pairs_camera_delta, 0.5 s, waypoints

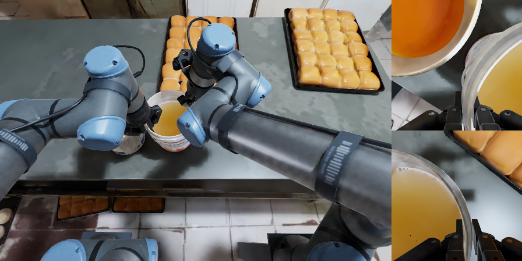R -14 -96 715, -20 31 93, 79 -51 34, 13. L -154 1 668, 7 43 90, 79 -57 21, 12. Camera 753, -2 -47 -88

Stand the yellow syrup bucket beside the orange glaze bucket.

R: position x=+1 y=+4 z=+7 rotation rx=-0.2 ry=+0.2 rz=-0.1 grip=-13 | L: position x=+0 y=+5 z=+6 rotation rx=-0.6 ry=-0.1 rz=+0.1 grip=-12
